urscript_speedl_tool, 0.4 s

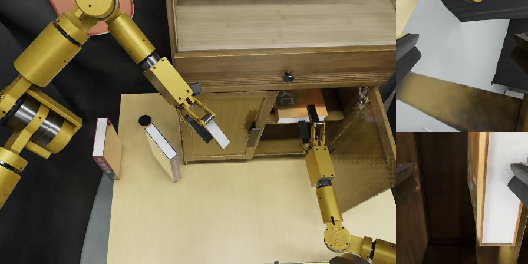R 339 840 499, -5 1 100, 0 100 -1, 79. L 44 644 306, 61 59 -52, 34 -79 -50, 79. Camera 1251, 0 89 46, 100 0 0

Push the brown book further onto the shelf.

speedl(in_tool([0.006, -0.013, 0.052, 0.04, 0.01, 0.02]), a=5) # right
rq_move(31) # right
speedl(in_tool([0.000, 0.000, 0.000, 0.00, 0.00, 0.00]), a=5) # left
rq_move(31) # left
